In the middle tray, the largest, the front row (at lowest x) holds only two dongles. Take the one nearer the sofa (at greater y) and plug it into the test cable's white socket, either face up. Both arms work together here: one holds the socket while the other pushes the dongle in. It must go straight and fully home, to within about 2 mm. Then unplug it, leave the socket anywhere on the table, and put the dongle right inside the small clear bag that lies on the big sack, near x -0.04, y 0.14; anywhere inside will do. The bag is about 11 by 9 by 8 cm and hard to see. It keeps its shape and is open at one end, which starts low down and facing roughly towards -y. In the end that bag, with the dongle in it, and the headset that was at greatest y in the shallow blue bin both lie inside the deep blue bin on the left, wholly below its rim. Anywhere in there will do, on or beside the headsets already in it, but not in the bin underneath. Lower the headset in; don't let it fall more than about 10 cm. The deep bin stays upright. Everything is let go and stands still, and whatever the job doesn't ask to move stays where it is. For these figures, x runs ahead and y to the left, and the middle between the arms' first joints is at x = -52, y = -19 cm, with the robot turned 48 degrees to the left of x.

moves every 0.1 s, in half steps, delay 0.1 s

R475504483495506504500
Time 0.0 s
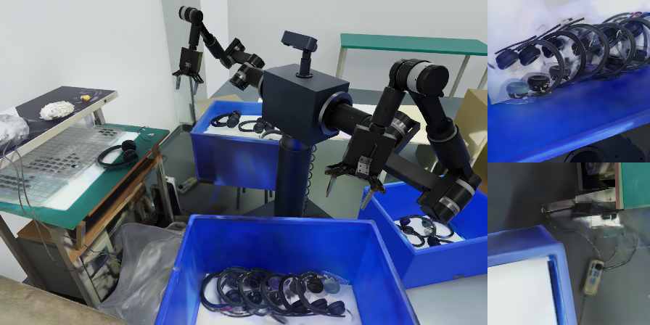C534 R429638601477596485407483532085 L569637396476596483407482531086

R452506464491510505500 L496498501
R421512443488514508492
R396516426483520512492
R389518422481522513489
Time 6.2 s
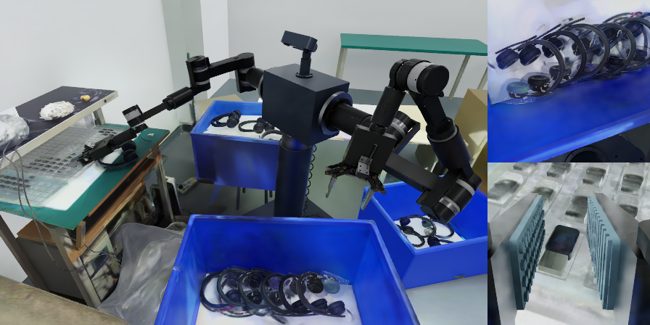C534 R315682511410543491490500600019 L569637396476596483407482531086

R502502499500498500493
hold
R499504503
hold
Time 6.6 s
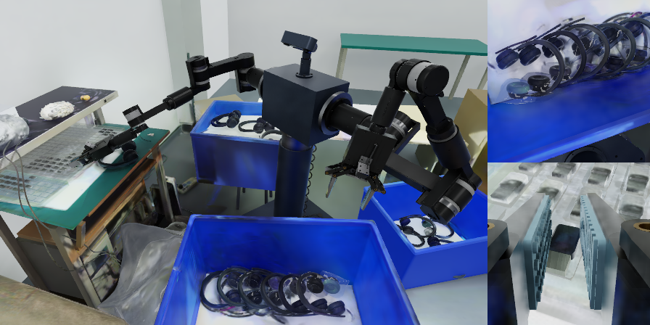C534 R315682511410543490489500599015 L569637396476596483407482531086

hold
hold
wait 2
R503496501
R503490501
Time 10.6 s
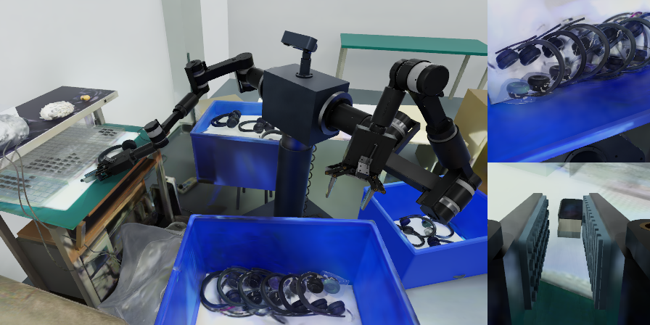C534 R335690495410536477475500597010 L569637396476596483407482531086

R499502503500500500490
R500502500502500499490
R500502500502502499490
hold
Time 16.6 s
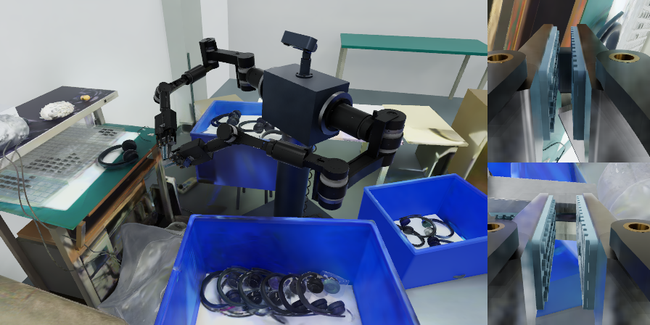C534 R422670504513555417415549518010 L419675500415548520448417479006

L500500500500500500495
L500500500500500500495
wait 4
R500500500500500500516
R500500500500500500516
R500500500500500500514
R501500502502500499505
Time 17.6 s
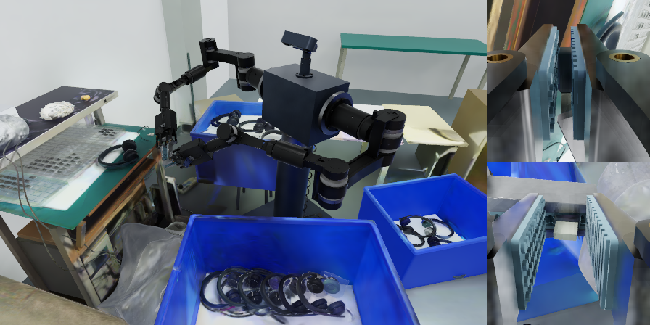C534 R422670504513555417414548518024 L419675500415548520448417479006

hold
hold
hold
R497488516
R495478534
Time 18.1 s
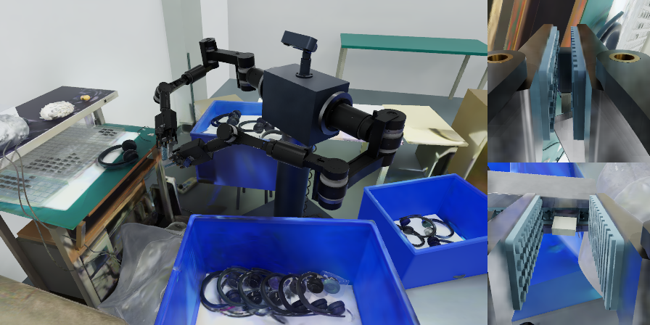C534 R422669505514555418414548518024 L419675500415548520448417479006

R483474567503486508500
R476472595503470516500
R468486604508454523500
R464502603510440530500
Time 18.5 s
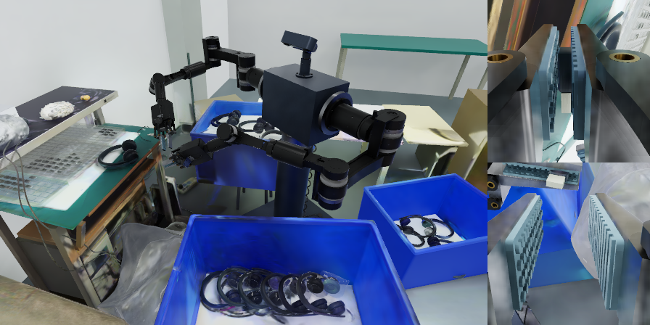C534 R417665524525560424407537499024 L419675500415548520448417479006

R463506602511438532500
R465504601513438532500
R462506600513438532500
R459510601513438532500
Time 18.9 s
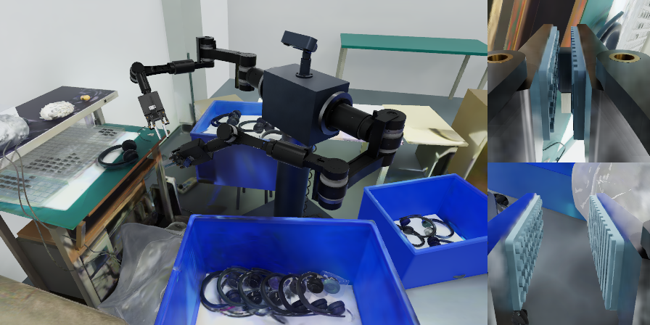C534 R409667546540574446412515455024 L419675500415548520448417479006

R455514602512438534506
R449518604514438533506
R443524604513442532508
R438528604512444530506
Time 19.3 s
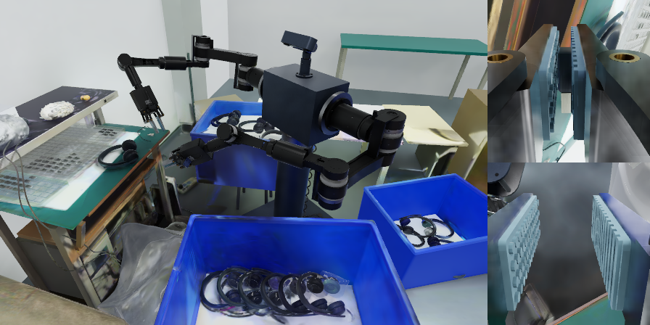C534 R398671569538588473442500419028 L419675500415548520448417479006

R435532600512446530516
R434534597512448530514
R441530586510456524509
R446526576507462521500
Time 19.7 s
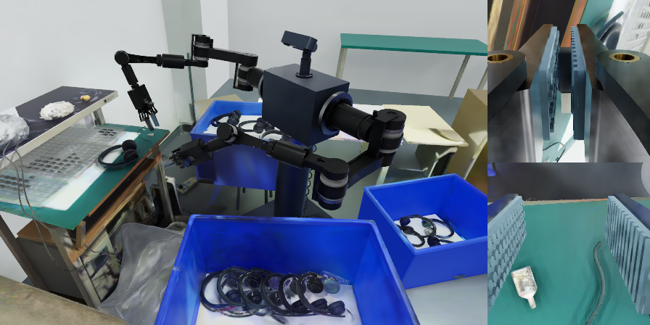C534 R385679590525596493480499402042 L419675500415548520448417479006

R461518553505472515500
R476512536506484511500
R489506517502494506500
R498500505
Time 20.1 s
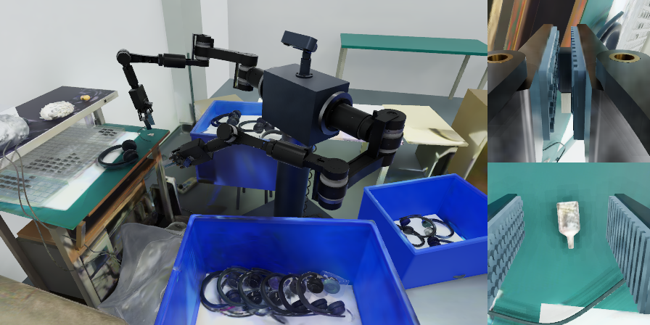C534 R379682598517598499495500400042 L419675500415548520448417479006

hold
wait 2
R498508501
R496518499
R492530496500502500488
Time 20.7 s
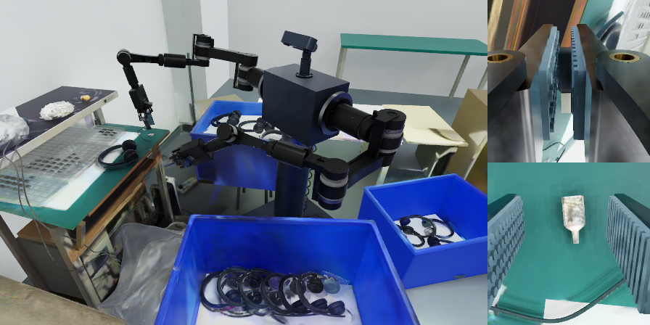C534 R378683599517599499494500400042 L419675500415548520448417479006

R492538494502502499488
R494538494502502499492
R494534496
R497522499
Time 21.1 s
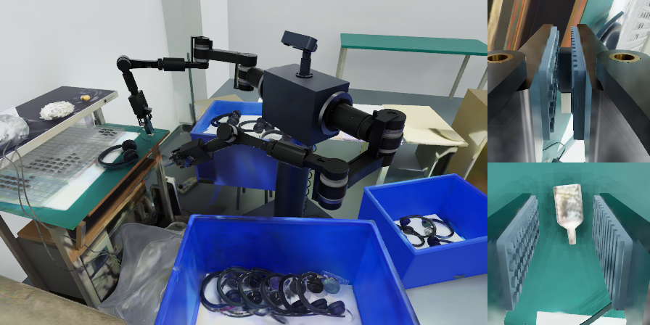C534 R376691598517599500492501400028 L419675500415548520448417479006

R500512500
R500506500
R500504500
R500502500500500500472
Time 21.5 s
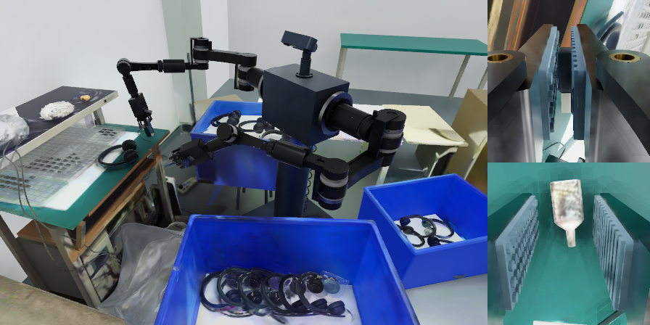C534 R376693597517599500492501400028 L419675500415548520448417479006

R500502500500500500472
R500500500500500500483
R500500500500500500486
R500500500500500500486
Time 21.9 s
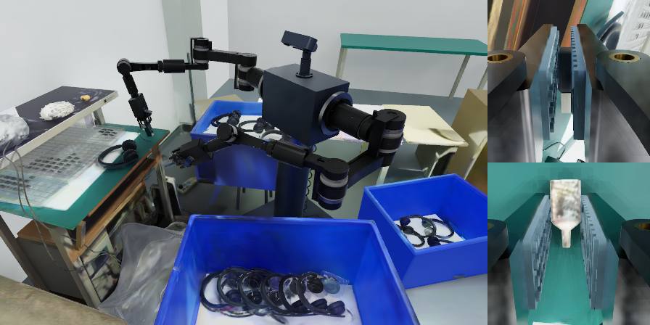C534 R376693597517599500492501400015 L419675500415548520448417479006

R500500500500500500486
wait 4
R504482499 L501500502498500501495
R508462497 L503500503496500501495
R523444480501510497490 L503498503494500500495
R538432462504522494490 L503498503490500501495
R558448434509536490490 L506498506490500501495
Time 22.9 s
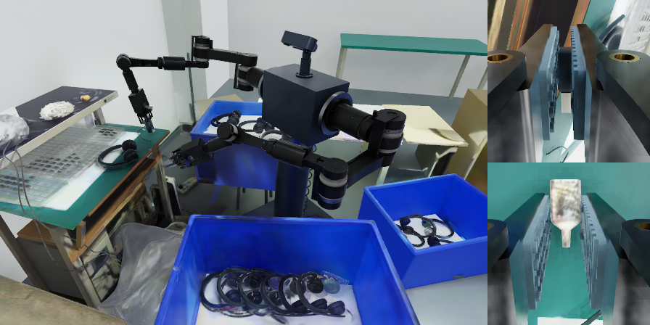C534 R381682594520598500483504402015 L420676499414549517449416483006

R573468410513550487490 L506498506492500501495
R577476404512550485490 L506498506492500501495
R575476404511550483490 L506498506492500501495
R573480405513552483490 L504498507490500501495
